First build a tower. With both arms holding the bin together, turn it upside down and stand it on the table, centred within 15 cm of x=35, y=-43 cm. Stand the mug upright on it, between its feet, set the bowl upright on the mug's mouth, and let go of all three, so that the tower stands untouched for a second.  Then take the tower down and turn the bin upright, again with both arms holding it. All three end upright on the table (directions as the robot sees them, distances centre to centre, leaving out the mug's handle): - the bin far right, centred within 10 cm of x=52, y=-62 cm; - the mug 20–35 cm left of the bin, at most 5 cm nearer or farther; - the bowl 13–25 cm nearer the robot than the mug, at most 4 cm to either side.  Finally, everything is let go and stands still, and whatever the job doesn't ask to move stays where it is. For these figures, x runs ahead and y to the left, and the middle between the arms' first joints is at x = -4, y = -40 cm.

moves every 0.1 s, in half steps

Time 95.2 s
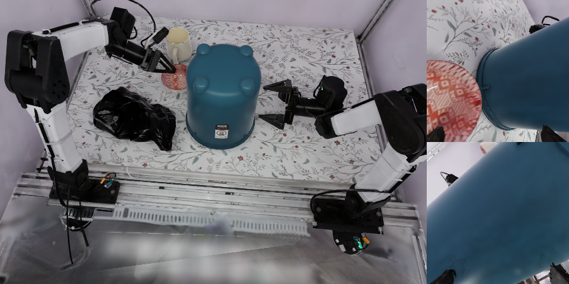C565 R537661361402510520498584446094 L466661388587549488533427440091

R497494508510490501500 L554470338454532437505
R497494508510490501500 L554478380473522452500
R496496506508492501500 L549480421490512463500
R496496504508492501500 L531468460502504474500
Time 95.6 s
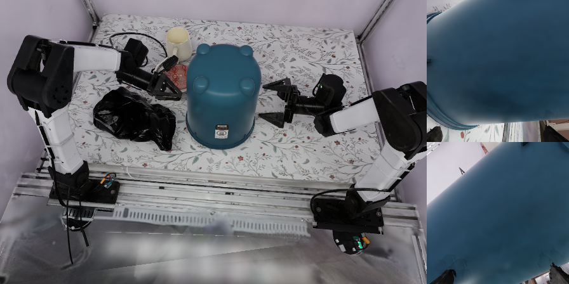C565 R537661362402510518499585448094 L474667369591531472515413453094

R498496502506494500500 L517452487509502477500
R498494504506494502500 L508442501509502481500
R498492504506496502500 L502448496507502484500
R498492504504496502500 L499452492503502486500
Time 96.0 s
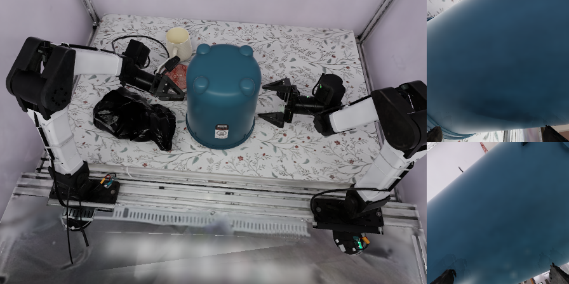C565 R537661362402510516500586449094 L476667369592528472512413452094

R498494502 L497454492503502488500
R500496502 L497460490503502490500
L495478490500502494500
L495496492
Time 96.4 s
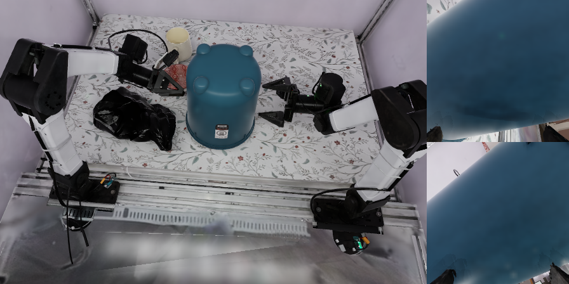C565 R537660362402509515500586449094 L476660368593523472506415448094

L498508494
L498512496
L498510496
L498508500
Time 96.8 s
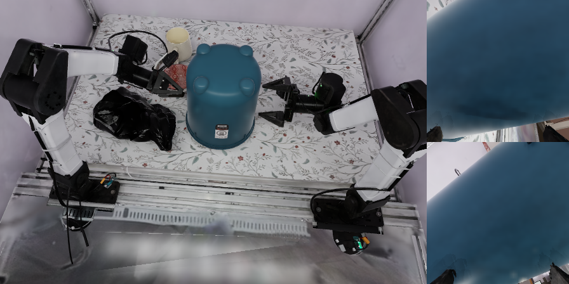C565 R537660362402509515500587450094 L476660367593522472506414450094

L500508500
L500508500
L500506502
L500506502
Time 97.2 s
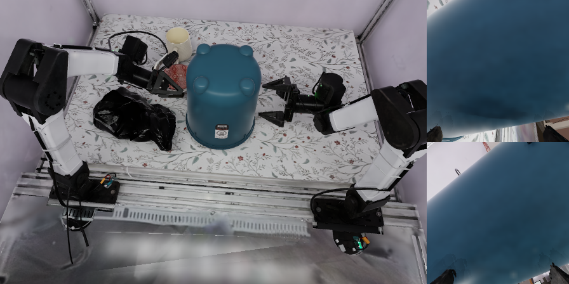C565 R537660362402509515500587450094 L476660367593523471506414450094

L500506502
L500506502
L500506502
L500506502
L500504502
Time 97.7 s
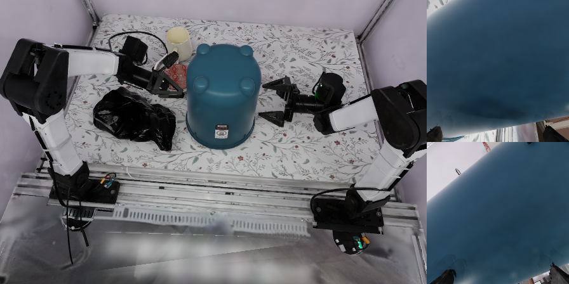C565 R537660362402509515500587450094 L476660367593523471506414450094

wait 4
R492500497500498500500 L510502497502502500500
R484500493500494498500 L517502491502506500500
R475500486500492498500 L523502484502508500500
R471502480500490498500 L529500478502510500500
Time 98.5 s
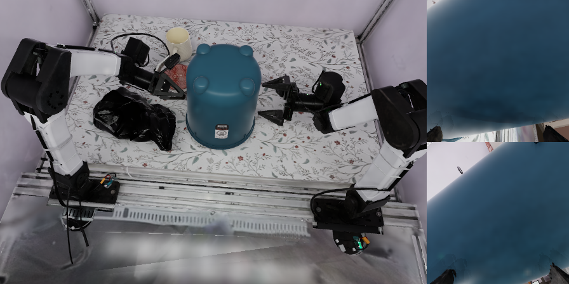C565 R536659362401508515500587452094 L477661366593523470505413451094

R470504476498488498500 L529492480504510498500
R475504480498490500500 L525488486506510496500
R479500483498492500500 L524484492508508493500
R473498480500490500500 L529480490509510491500
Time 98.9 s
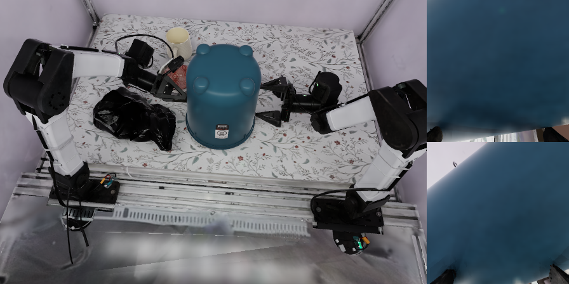C565 R534659361401508512502588452094 L479662364592523467503413451094

R466496474500488500500 L535476486511512491500
R460492469502484502500 L541472481513514489500
R458486469504484502500 L543464481515516485500
R458478467506482504500 L545456479517518483500
R458460465508482503500 L545436479517518481500
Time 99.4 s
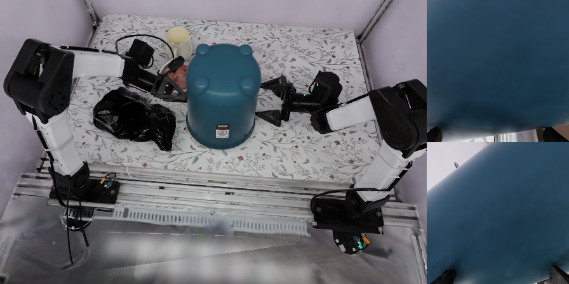C565 R534659361401508513501588453094 L479662364592522467503413450094

R458440465510480503500 L545416479517518479500
R458418467518480503500 L545390479525518478500
R460396467526478504500 L547368481537516476500
R460390471544474505500 L549358483554514474500
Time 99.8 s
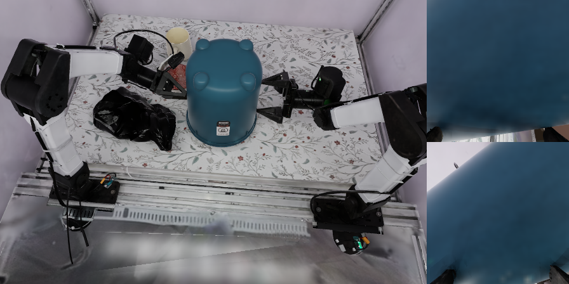C565 R534653362401509513502589455094 L480656364592522467502414449094

R460394473556470504500 L551358483568512472500
R462408476562470502500 L555368482574512471500
R464418476564470502500 L561376482578514469500
R464430472564468500500 L565386480580516469500
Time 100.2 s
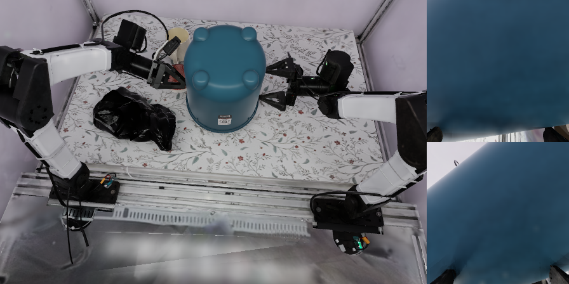C565 R534643365401507510505597477094 L480646366593527476503429430094

R464440470564466500500 L569390478582516467500
R462450468566466500500 L571396475586518466500
R460458465566464500500 L572398471588520464500
R457470461566462500500 L572404467588520464500
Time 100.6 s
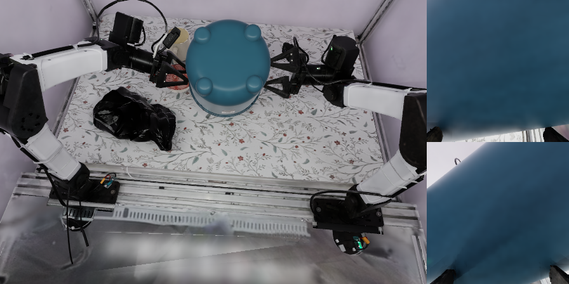C565 R536637369401508507508600505094 L482642370594530487504451413094

R455478461564460500500 L574406465588522462500
R456486463564458500500 L576408465590522462500
R456492463562456500500 L578408463590524462500
R456496463562456502500 L580406461590526462500
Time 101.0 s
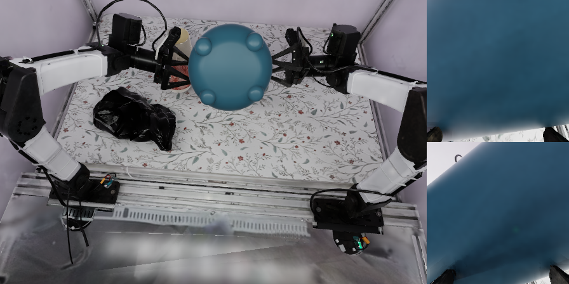C565 R538635373401510504511594533094 L484641374595531498505477403094

R455496461560456504500 L581400457592526462500
R453498461560456504500 L585394454594528460500
R454496463559456506500 L587394452594530460500
R454496465559458506500 L589392450594534460500
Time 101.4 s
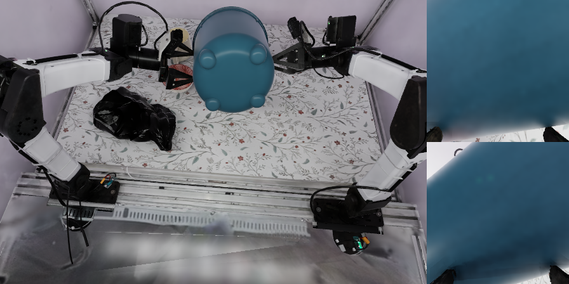C565 R540635378401513499510580559094 L486640379596528509508506400094

R454498465557460506500 L593392446594536460500
R452502467555464506500 L596402442594538462500
R452502471553466507500 L600410439592538464500
R450500473552468505500 L602414435592538466500
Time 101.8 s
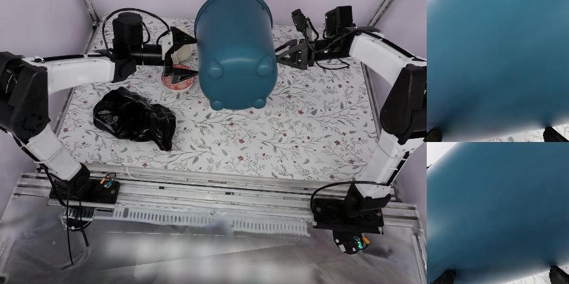C565 R543635383401515497507559581094 L489637384597520517509536407094

R446496477552468505500 L604414433592538468500
R445492480552470505500 L608414431592540470500
R443490482552470505500 L612416429592542470500
R443488484553472507500 L615414426590544472500
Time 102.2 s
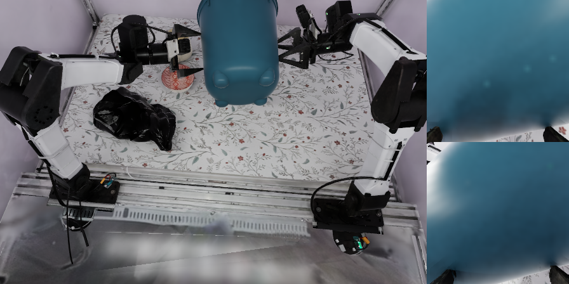C565 R546636390402520498505534594094 L492638390597513523510562422094

R441482488555470508500 L619414424591544474500
R439476488555470508500 L623414420589546476500
R433472490555470510500 L625420420589546476500
R431472488555472510500 L631428417585546480500
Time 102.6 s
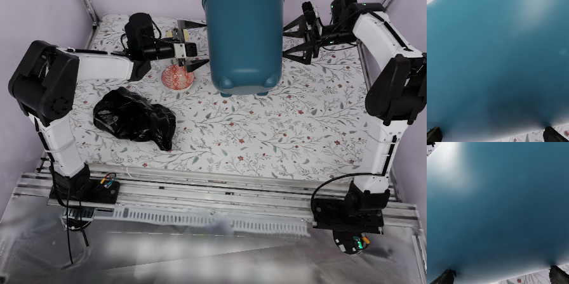C565 R551636397403524502503504600094 L496636398597505525510583445094

R427472489553470513500 L633438413583546483500
R423466491553470515500 L635442413579546485500
R417460493555468518500 L637448415579546487500
R417460491553468519500 L641456415575546489500
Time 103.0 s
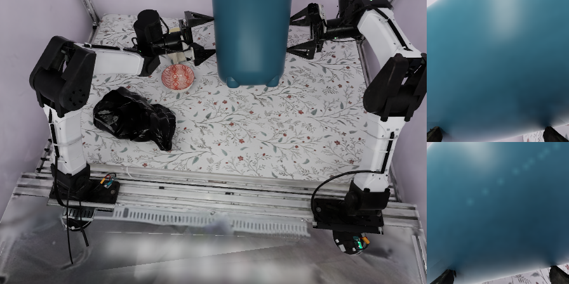C565 R555636405404526508503479598094 L501636404597499525509594468094

R413454492555466520500 L643462417574544491500
R411452494556464522500 L641468423572542493500
R409452492556464522500 L639478425568542496500
R411462494554464523500 L638494433566538498500
